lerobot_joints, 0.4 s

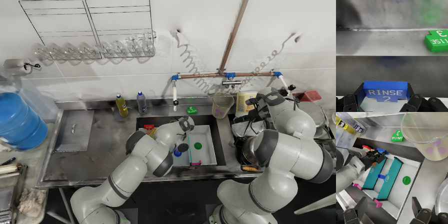R joints -50 7 21 -128 41 118 -76, 497 -421 204, 19 60 -78, 41 -77 -49, 80. L joints -52 58 18 -91 109 155 -151, 644 -89 -36, 82 1 -57, 1 -100 -1, 72. Camera -122 16 1250, 56 -3 -83, -5 -100 0
{"right_j1.pos": -49.9, "right_j2.pos": 7.3, "right_j3.pos": 21.2, "right_j4.pos": -127.6, "right_j5.pos": 41.1, "right_j6.pos": 117.6, "right_j7.pos": -76.3, "right_grip.pos": 91, "left_j1.pos": -51.7, "left_j2.pos": 58.0, "left_j3.pos": 17.7, "left_j4.pos": -91.5, "left_j5.pos": 108.8, "left_j6.pos": 155.1, "left_j7.pos": -150.7, "left_grip.pos": 82}

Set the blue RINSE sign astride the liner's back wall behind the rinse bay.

{"right_j1.pos": -49.9, "right_j2.pos": 7.3, "right_j3.pos": 21.2, "right_j4.pos": -127.6, "right_j5.pos": 41.1, "right_j6.pos": 117.6, "right_j7.pos": -76.3, "right_grip.pos": 91, "left_j1.pos": -49.3, "left_j2.pos": 58.5, "left_j3.pos": 14.9, "left_j4.pos": -90.7, "left_j5.pos": 110.2, "left_j6.pos": 153.6, "left_j7.pos": -150.4, "left_grip.pos": 37}
